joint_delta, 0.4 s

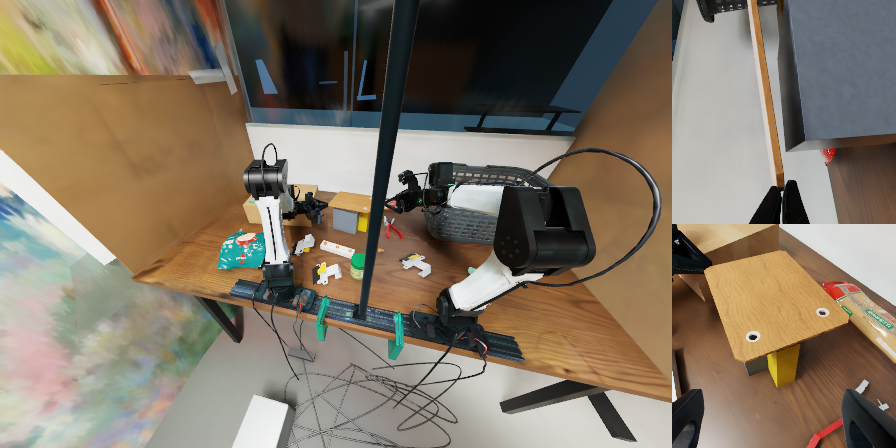R joints 12 79 54 -9 -37 -21, 359 -65 234, 52 72 -46, 81 -59 0, 72. L joints 18 108 41 44 67 112, 410 217 140, 62 -77 -16, -8 14 -99, 4. Camera -296 9 621, 76 17 -63, 22 -98 0

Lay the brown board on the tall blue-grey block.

R500500500500500500499 L501502495489517508496
